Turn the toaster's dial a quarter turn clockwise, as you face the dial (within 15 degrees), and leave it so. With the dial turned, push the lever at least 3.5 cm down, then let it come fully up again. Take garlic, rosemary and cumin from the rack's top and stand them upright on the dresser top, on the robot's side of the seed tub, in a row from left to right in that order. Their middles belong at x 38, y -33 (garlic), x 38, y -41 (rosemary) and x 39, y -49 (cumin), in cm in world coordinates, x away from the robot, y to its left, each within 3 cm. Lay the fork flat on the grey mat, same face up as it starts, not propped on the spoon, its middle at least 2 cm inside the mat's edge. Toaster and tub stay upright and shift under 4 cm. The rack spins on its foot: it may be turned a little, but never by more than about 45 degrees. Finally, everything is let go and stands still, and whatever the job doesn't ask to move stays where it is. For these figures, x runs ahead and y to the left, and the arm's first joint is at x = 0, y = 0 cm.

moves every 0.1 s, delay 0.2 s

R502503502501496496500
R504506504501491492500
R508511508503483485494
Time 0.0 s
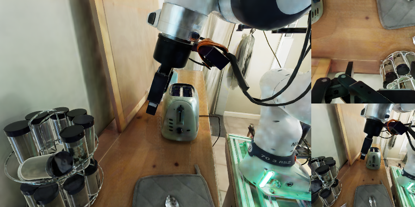C525 R496544343471595509480503402088e634468345

R510514512503477479494
R509515514504472475491
R508516515504470472495
R507517515505469471491
R507517515505468470500
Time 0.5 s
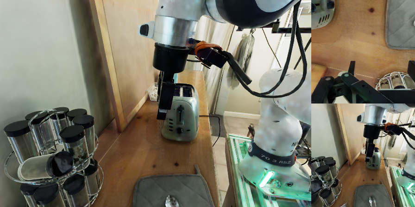C525 R501550346488599508503508400079e628465347

R506517515505468470492
R506516515504468470495
R506515516504468470492
R506515516504468470500
R506514517505468470493
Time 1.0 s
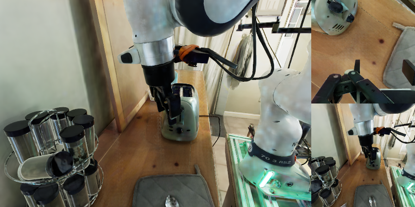C525 R507558352519597516543506410067e610459351

R506514517505468470500
R506514516505468470491
R506514516505468470500
R506514516505468471486
R506513516505468471490
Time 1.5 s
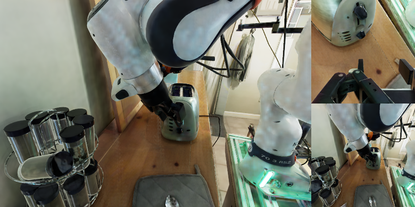C525 R512566358542584534575489434057e591459352

R506515516505468471493
R506516517506469471500
R505521516505471473500
R505525516505473475500
R505529514504478479500
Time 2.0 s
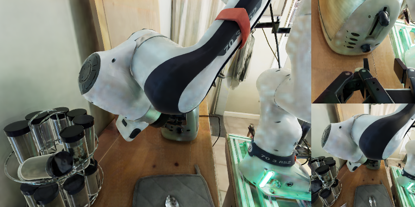C525 R516573364550565558587464466044e577462351

R505531513504482483500
R502526510503487488500
R499520508502490492500
R497511505500494495500
R496504503500496498500
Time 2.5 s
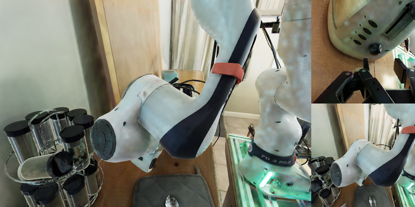C525 R519585368548550572582445483044e565466349

R495499502499497499500
R494498501499497500500
R494497501
R494497501
R495497501
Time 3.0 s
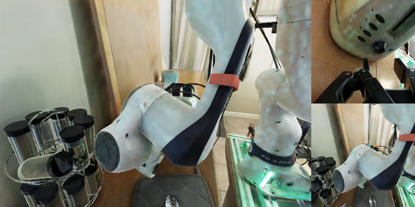C525 R519587369548548574580442485044e562467349

R497497500
R498497500
R499498500
hold
hold
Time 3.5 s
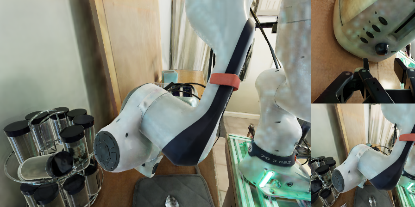C525 R518587369546548574580442487044e563467349

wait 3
R506503506
R510506512501501500500
R513509518
R515511522500503501500
R513509519500503501500
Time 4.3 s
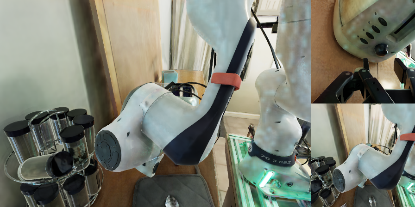C525 R518587370546548575580442488044e563467349

R511506515500503501500
R507503510
R505501506
R504501505
R504501505
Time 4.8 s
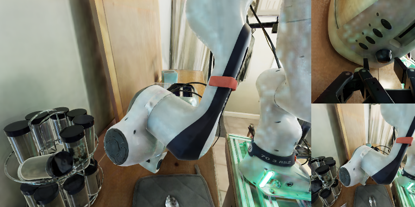C525 R521590375548548574580441487044e563467351

R504501505
R504501505
R503501504501501502460
R502501503501501502460
R501501501501501501460
R502500501501501501468
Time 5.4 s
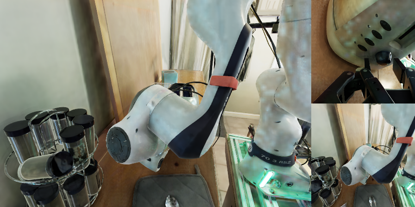C525 R522590376548548573580442486037e564466351

R502500501501500500475
R502500501501500500475
R502500501501500500475
R502500501
R502500501
R502500501
R502500501
R502500501
R502500501
R502500501
R502500501
R502500501
R502500501
R502500501
R502500501
R502500501502500505490
R501500502503500512490
R500501502504500522490
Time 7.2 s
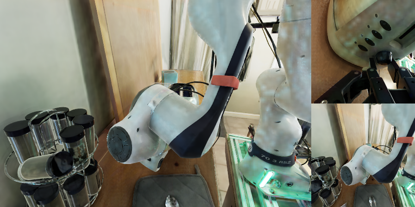C525 R522590376547549574581443486025e565466351

R500501502505500529490
R499501502505500533490
R499501502506499535490
R499500502506499536490
R499500502506499536490
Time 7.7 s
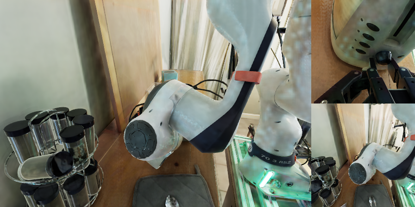C525 R521591376532556577594470482025e574462350

R499499502506499536490
R500499502506499535490
R500498502506499535490
R500498502506499535490
R501498501506499535490
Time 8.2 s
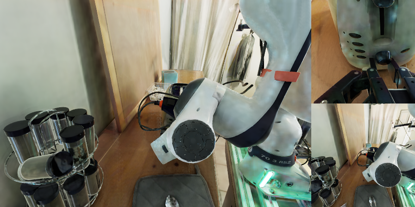C525 R519591376502557582596523482025e588459349

R501498501506499534490
R501497501506500533490
R501497501506500533490
R502497501506501529490
R503498501506501525490
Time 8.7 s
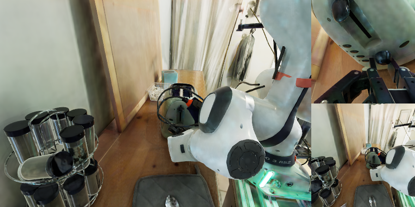C525 R518590377476546586576564486025e593459347

R502498501506502518490
R502498502505502513490
R502499502504502507519
R502499502504502503519
R502500502503502501519
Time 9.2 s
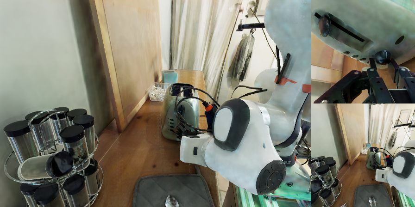C525 R518590377466537587558580488025e591459346

R502500501503502500511
R501501501
hold
hold
hold
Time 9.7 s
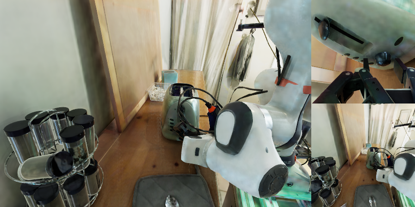C525 R519589377465534587556582490044e589460346

hold
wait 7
R499501494
R498501488
R497501482
R495501476
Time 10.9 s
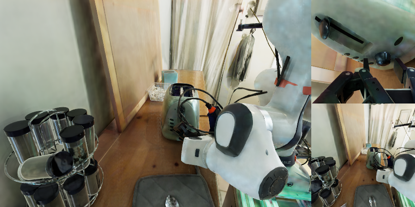C525 R519589377466533588556582491044e588460346

R494499473497500495500
R493497473495500490500
R495491478491498481495
R495486481486497473495
R494479485483495468492
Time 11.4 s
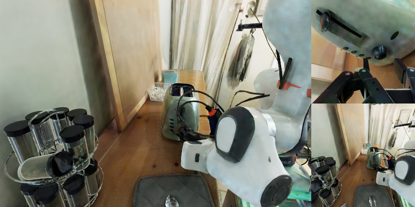C525 R519590373468535588560579490043e588460345

R492473488480494466495
R493471489479493465492
R493472489478492464500
R493472487477491465492
R492473485476491465495
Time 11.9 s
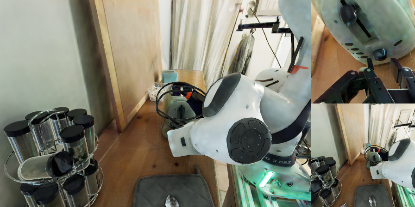C525 R521585372489559580586546479031e604459349

R492468486472490470487
R493462488468490474491
R492457491465491487478
R492452493464493500485
R493449497469494507488
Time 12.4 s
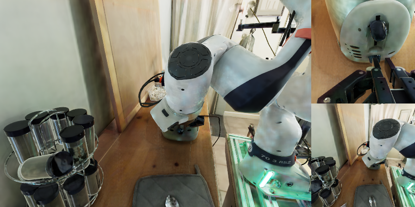C525 R522577372513580558597501477014e613460355

R496448500473495511500
R498455505481495509500
R500464510486495507500
R500476512492495505500
R498485510494495504500
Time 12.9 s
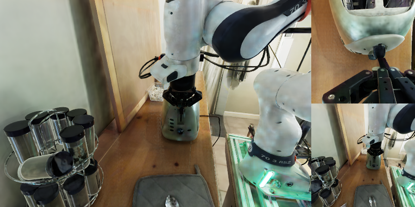C525 R522563376509595530598498478000e630465362

R496490504496495503500
R494491501497495502500
R492491498497495503500
R492490498498496503500
R492490498498496503500
